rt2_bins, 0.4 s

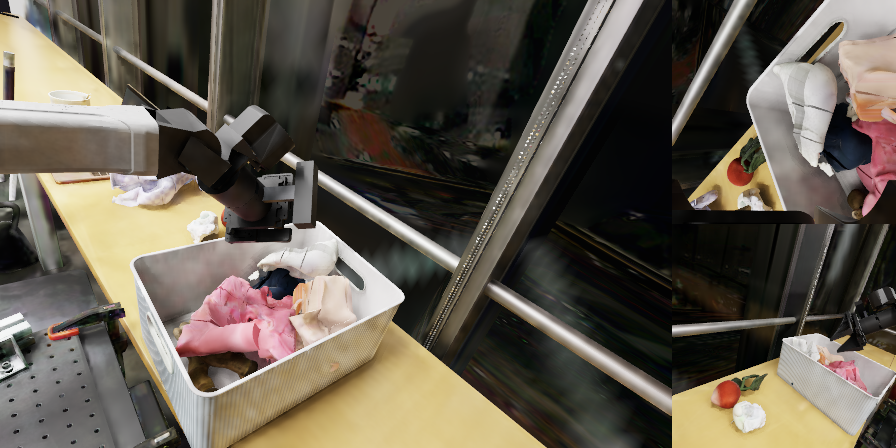R 551 80 228, 69 29 -66, -36 -66 -66, 55. Camera 281 -387 560, 62 62 -49, 77 -60 22

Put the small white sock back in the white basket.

0 109 162 139 102 118 161 67
